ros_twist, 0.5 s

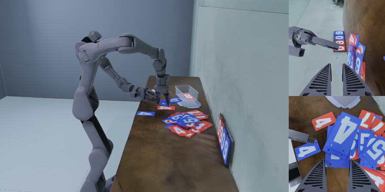R 500 -44 144, 8 27 -96, 91 -42 -4, 75. L 443 67 144, 79 -61 -4, -3 2 -100, 35. Camera 535 -1768 830, -9 93 -34, 99 10 0

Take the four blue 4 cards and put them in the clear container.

right_twist: {linear: {x: -0.019, y: 0.011, z: 0.004}, angular: {x: 0.00, y: -0.01, z: 0.06}}
right_gripper: {position: 0.070}
left_twist: {linear: {x: 0.000, y: 0.000, z: 0.000}, angular: {x: 0.00, y: 0.00, z: 0.00}}
left_gripper: {position: 0.036}
